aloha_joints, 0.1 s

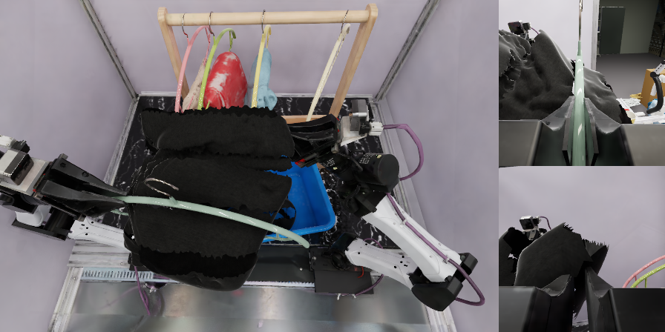R joints 45 50 58 34 -23 29, 124 -53 560, 18 76 62, 98 -14 -12, 10. L joints -100 25 82 -32 0 -1, -18 212 554, -15 -89 43, -99 17 0, 11. Camera -194 -18 972, 50 3 -87, 3 -100 -1
[-1.737, 0.434, 1.437, -0.567, 0.008, -0.014, 0.13, 0.792, 0.876, 1.020, 0.600, -0.409, 0.514, 0.11]

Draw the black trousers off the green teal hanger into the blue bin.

[-1.750, 0.426, 1.428, -0.572, 0.020, -0.022, 0.00, 0.747, 0.890, 1.018, 0.526, -0.344, 0.573, 0.00]
